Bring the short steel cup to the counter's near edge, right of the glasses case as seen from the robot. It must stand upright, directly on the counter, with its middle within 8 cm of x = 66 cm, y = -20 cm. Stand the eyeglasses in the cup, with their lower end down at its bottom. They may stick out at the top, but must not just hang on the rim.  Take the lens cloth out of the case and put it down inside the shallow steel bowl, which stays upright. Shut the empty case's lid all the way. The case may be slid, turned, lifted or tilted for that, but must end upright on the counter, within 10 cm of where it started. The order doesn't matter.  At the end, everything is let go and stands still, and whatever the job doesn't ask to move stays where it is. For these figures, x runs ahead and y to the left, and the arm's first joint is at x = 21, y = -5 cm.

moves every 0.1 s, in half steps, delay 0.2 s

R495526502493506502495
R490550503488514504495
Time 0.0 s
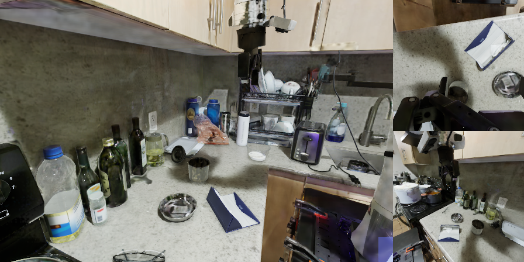C519 R539520396513599511450516415088e636451332

R478598507475528511486
R468636512468538514490
R465662516461546516482
R463674517459550516490
R463674517459552516482
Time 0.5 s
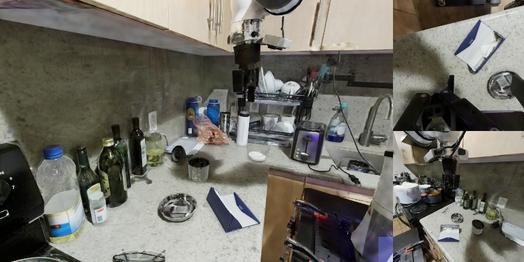C519 R536534396509600498440503420071e632450336

R460672518459554516490
R458672517459552516482
R458672517459550516490
R459670509464542513486
R460670501471536511493
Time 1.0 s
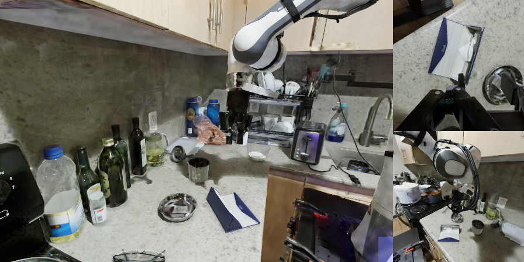C519 R529566398493595469419476446046e616449349

R461660485480526508493
R463648473488516504500
R469616468495508502500
R470586471
R476546483
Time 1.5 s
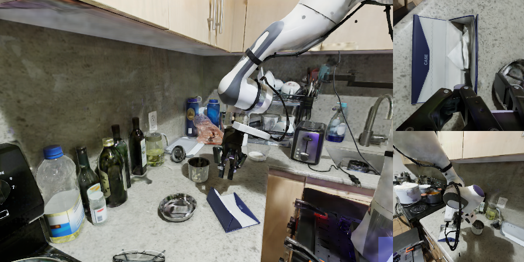C519 R524597395480588456412464469035e596455363

R480518497
R483502507
R484496509
R487496508
R489498507
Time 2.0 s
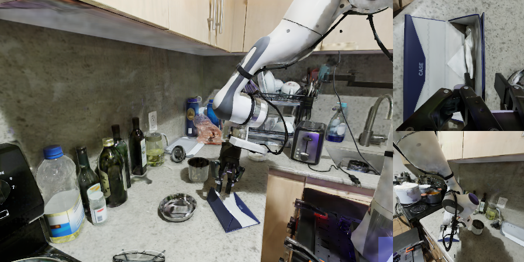C519 R522606391481587455412465469035e590458366

R490498505
R495500502
R496500501
hold
hold
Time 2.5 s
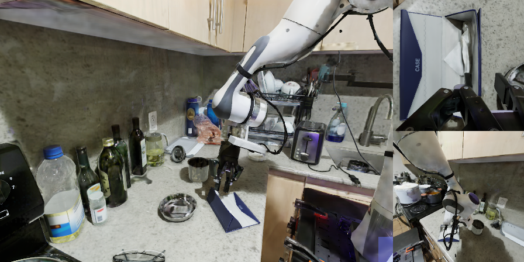C519 R520605392479587456412463470035e589459366

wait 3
R496518492
R491536482
R489548475500502500500
R488556473
R491552476
R492546480
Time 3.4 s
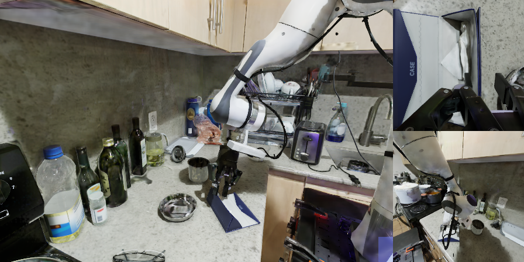C519 R519609389478587457412463470035e587460367

R493530489500500500465
R495516496500500500465
R496506501500500500468
R497500503500500500479
R497498503500500500489
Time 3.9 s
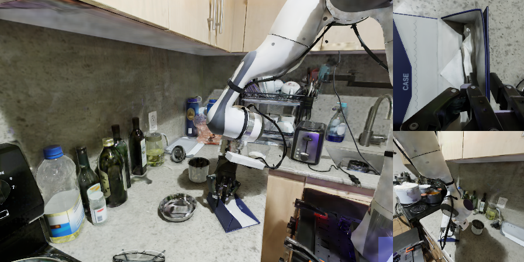C519 R518616386479587456412464471016e582463368

hold
R510488501495500513500
R520478503491500527500
R539464503484498547497
R554454502478498564497
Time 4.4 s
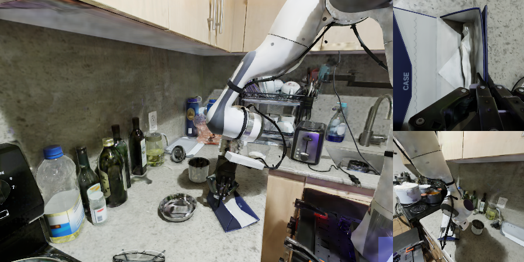C519 R517616386476586456413461471003e582463369

R570454500475498574497
R578458499474500578497
R577462497474500578497
R567468495474500576497
R550476496479500562497
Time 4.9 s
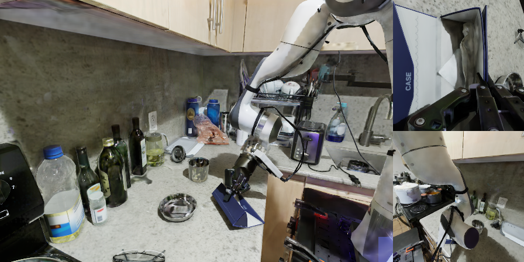C519 R527611387445563445436426479003e590464378

R535484495483500549497
R515486494489498532497
R501486496492498518497
R494486492499496496497
R492488487505496479497
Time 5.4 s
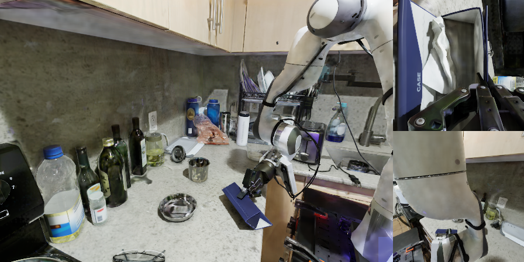C519 R536609387428536441464408488003e594470391

R489494482513496456497
R489496475519496439497
R491502471524498428497
R496504467526500422497
R500506468526500424497
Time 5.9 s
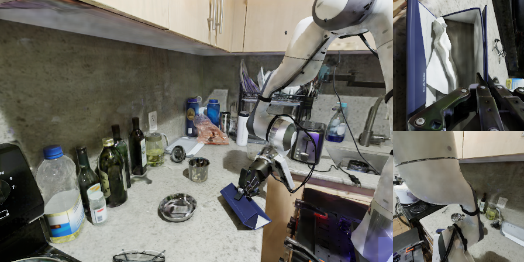C519 R533610386436551442449416483003e593466384

R507508468525500426497
R508508477521500438497
R507508485517502449497
R509508492512504464497
R509510499508504475497
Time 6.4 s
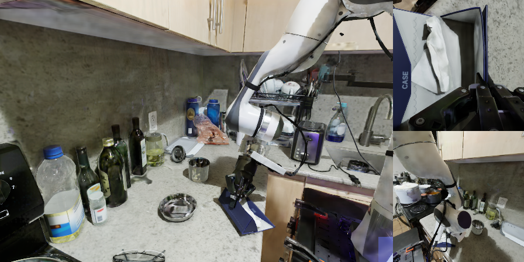C519 R530614382468582452418450470003e590459369

R509506503503504484525
R509504503501502490525
R507502504500502494523
R507500504500502494513
R511482512
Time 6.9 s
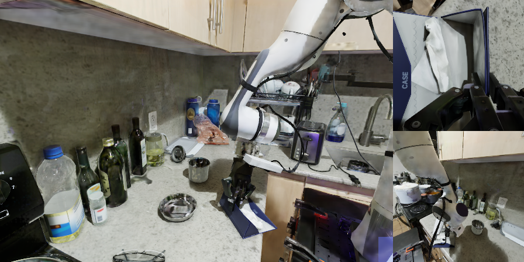C519 R530616381477587456413461470020e588459366

R514462522
R519440530
R521420532
R533426515504496499500
R544442500510492497500
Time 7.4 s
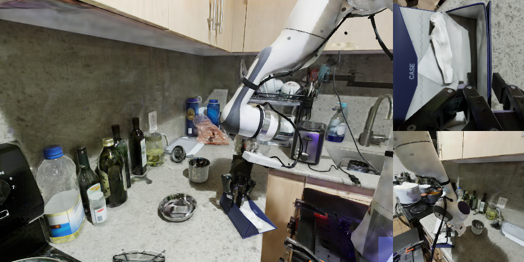C519 R531613384479588458412464469028e590458365

R563466477520486492495
R575482464527484488495
R570490462529484489495
R560492461527486490500
R543488472516492495500
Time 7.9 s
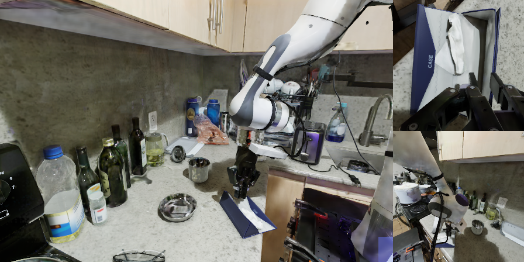C519 R537608386485593466413471460023e598454360

R531486483510496497500
R522486491
R516488495
R515490494
R515492493
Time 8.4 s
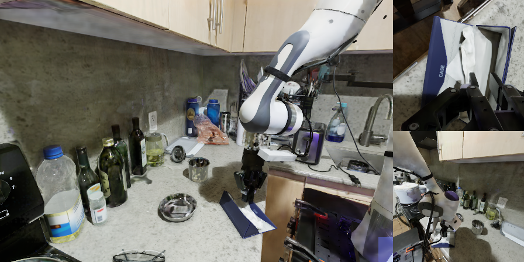C519 R542608383489596473415477453022e602452356

R515492494
R510492495
R505494498
hold
hold
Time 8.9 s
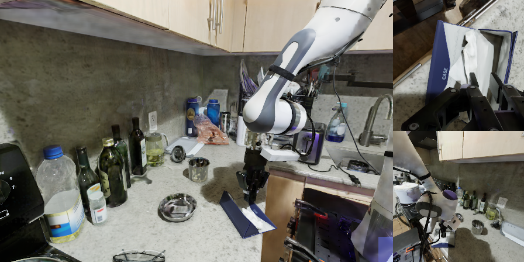C519 R543607382489596474415478453022e603451354

hold
hold
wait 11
R495500502
R497500503
hold
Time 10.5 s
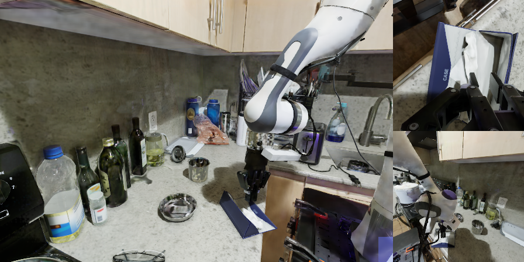C519 R544606382490596474415478453022e604451354

hold
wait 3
R504514493507498498500
R507530485515496494500
R513550475524492491500
R519566464530490487500
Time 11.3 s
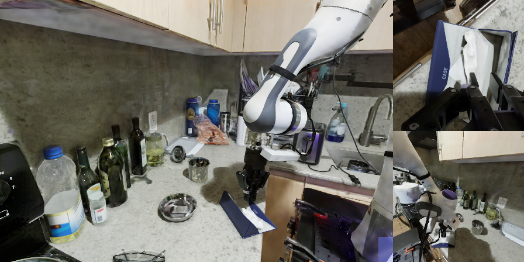C519 R543607382490596475415479452022e603452354

R520564465527492490500
R518558472520494492500
R514548484512496496500
R511542493508498496500
R507538498
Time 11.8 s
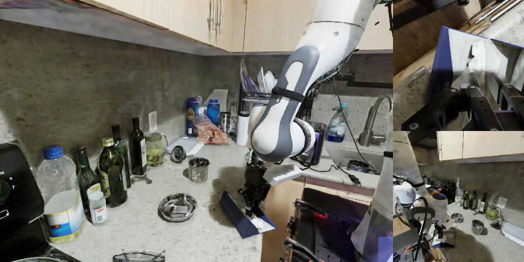C519 R545617377496599489417491445022e594454356

R503536499
R500526500502502501478
R499516504502502501478
R502508505502502501481
R506510506502502501490
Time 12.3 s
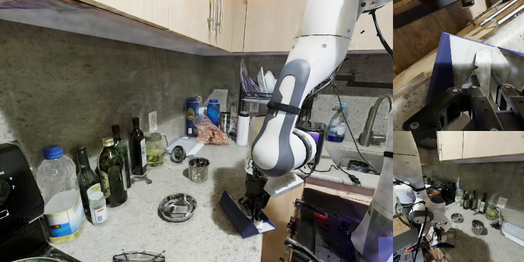C519 R545623376498600491417493444015e587458358

R506510506502502501490
R506510506502502501490
R506510506
R506510506
R506510506
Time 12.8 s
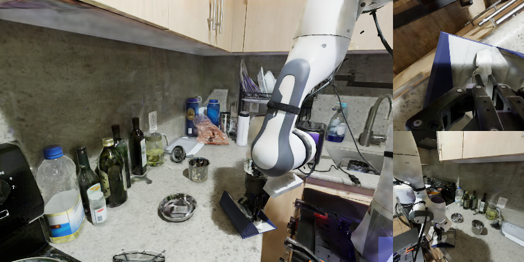C519 R545623376497600491417493445011e587458359

R506510506
R508486509
R509462511
R513426513
R518394508
R513370500499500502490
R508358494499498502490
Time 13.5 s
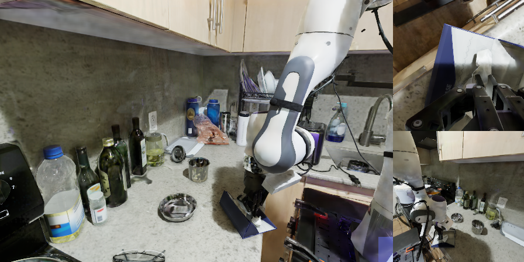C519 R544619378498600492417494444011e591456357

R468384493501488504490
R431416498504480506490
R387454504504472506490
R354482507505466504490
R332500510503462503490
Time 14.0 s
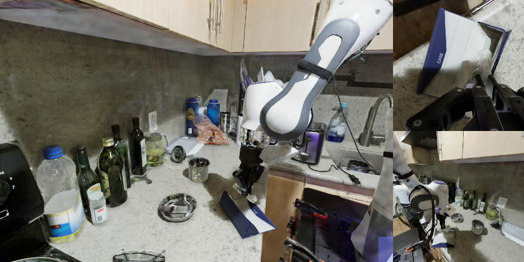C519 R537600381495600494422492438011e608450349

R322514513502460501490
R321530517503460499490
R322540520503462499490
R342562516501470498490
R362578514501478498490
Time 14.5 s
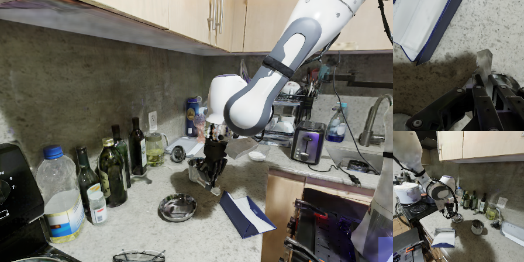C519 R507597383491600497437492423011e593455354

R397580509499484496490
R423574508499490496490
R452548505499492497490
R472524503501494498490
R485506501500494500490e484510490
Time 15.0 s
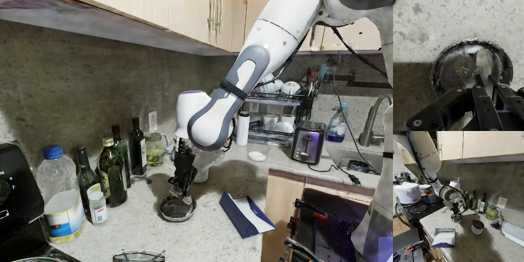C519 R486609385492600497445493417011e574466361

R492496497
R495496496
R498496495
R499496496
hold
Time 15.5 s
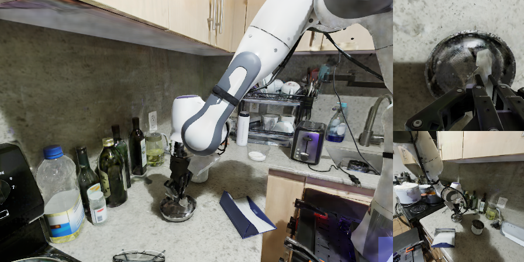C519 R483611386492600497446493416011e571468361

hold
hold
hold
hold
hold
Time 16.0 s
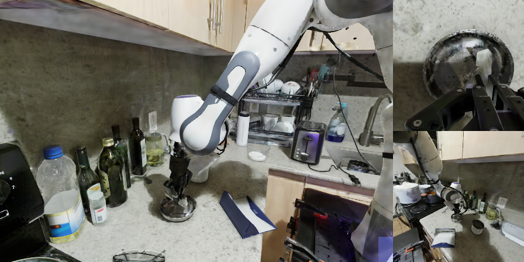C519 R483611386492600497447493416011e570469360

R502518494
R503538491
R503554491
R503564492
R497552497501500503514
R492536499502500505514
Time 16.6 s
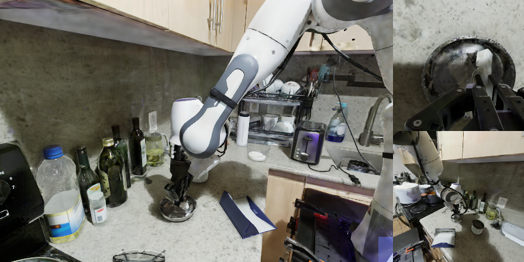C519 R484614385494600496447493416011e569470360

R489520502502500505514
R487510502
R487508502
R489508502
R491484501
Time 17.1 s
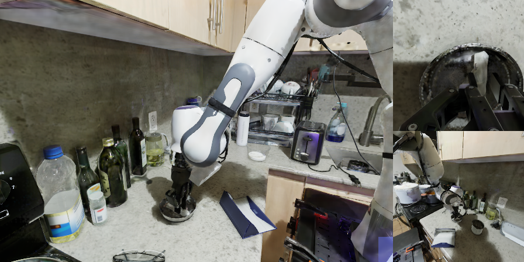C519 R485619384494600496447493415025e567472361

R494458500
R496412501
R503372499
R516360514
R527364532500502494500
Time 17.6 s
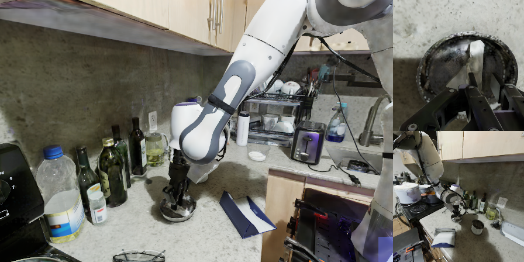C519 R482614385491600497447493415025e568470361

R541406571503502491500
R548446601504500489500
R552480627506498487505
R550500639507498485505
R547508643507498485506
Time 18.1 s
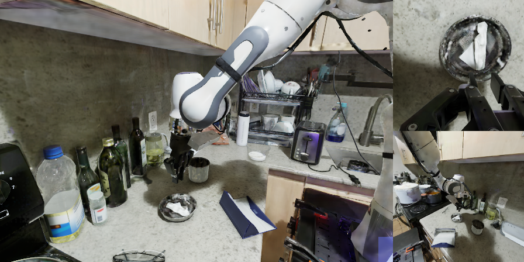C519 R484595395492600498446494416025e578463359

R538512642505498485500
R534514636505498485500
R531514633505498485500
R525512608505498487500
R520510583504498489500
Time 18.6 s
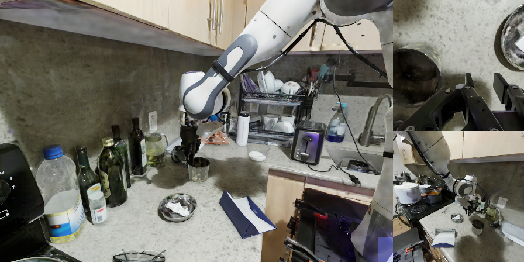C519 R491596421497600502446500416032e577466366

R513506549503498491500
R511502525501498490500
R509500511501498492500
R510498508501498492500
R510498508500498494500
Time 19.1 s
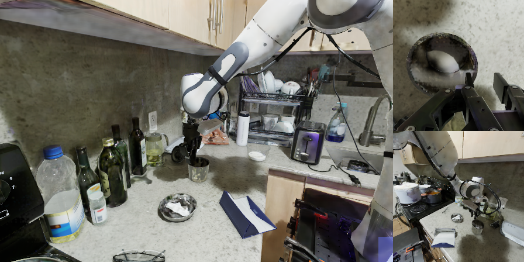C519 R493597433500600504446503416032e574469371

R511498506500498494500
R508498507
R507500504
R503500503
hold
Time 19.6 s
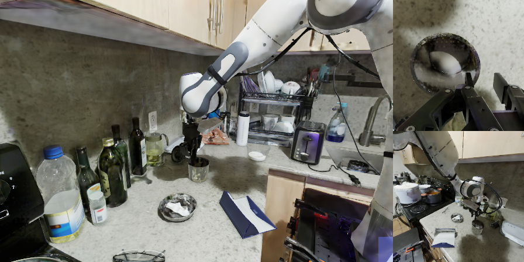C519 R494597434502600504447504415032e574469371

hold
hold
hold
hold
hold
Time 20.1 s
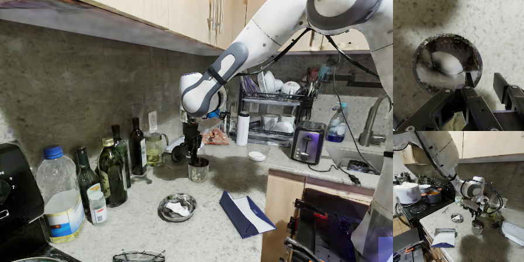C519 R494597434503600504448505415032e574470371

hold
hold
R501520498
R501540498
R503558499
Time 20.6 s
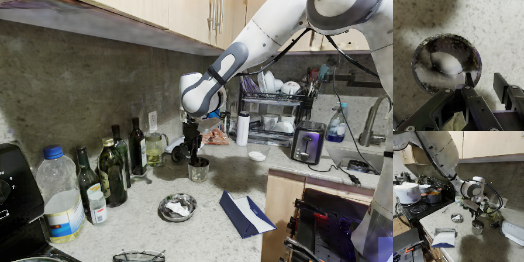C519 R494597434503600503447504415032e574470372

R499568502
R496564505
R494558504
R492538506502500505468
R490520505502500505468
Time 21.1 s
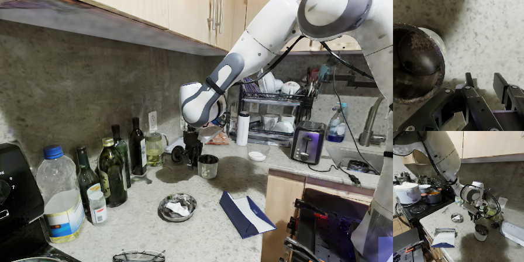C519 R496607433505600503447505415032e571473373

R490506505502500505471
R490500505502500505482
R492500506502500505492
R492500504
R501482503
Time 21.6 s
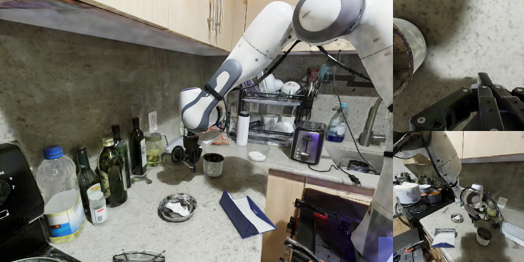C519 R495610433505600503447505415000e569475374

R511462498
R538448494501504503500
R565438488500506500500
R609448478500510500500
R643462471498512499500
